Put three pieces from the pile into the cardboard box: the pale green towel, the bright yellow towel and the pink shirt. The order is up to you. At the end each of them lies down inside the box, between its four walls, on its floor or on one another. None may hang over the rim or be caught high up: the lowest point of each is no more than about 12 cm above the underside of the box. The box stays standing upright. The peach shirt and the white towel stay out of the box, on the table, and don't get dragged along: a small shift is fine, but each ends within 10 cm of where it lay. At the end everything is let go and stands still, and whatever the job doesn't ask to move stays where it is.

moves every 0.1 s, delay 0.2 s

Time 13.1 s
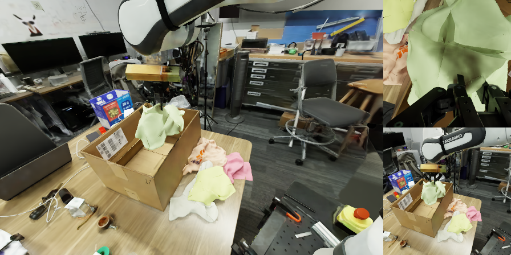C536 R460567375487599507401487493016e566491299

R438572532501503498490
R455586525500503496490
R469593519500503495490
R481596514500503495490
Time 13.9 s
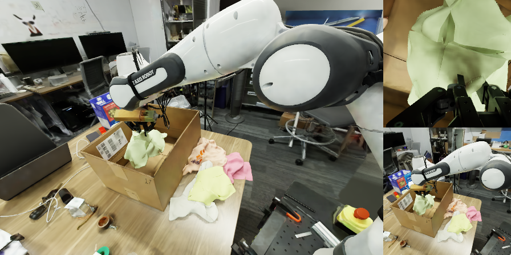C536 R439613384490599502401490494016e543519317

R495589505501502495490
R495577505502502495490
R495566505502502496490
R495550505503501496490
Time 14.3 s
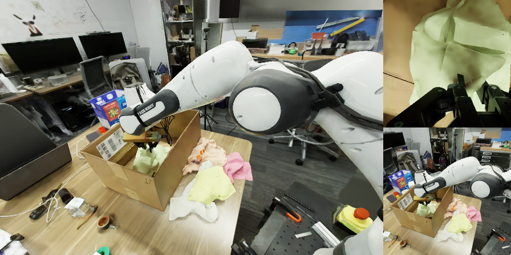C536 R440639384494600500400494495016e538532321

R495539505503501496490
R496525505503501497490
R497516504504501497490
R498511503503501497520
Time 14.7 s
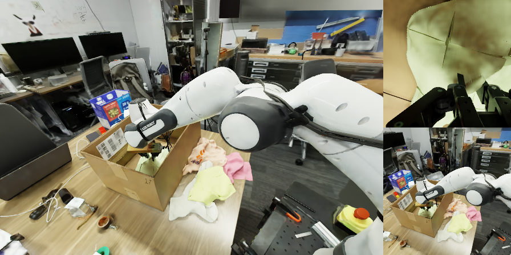C536 R439651385495600499400495496016e535542322

R499509502503501497520
R500508501503501497520
R502508499503501496511
R502508499503500496500
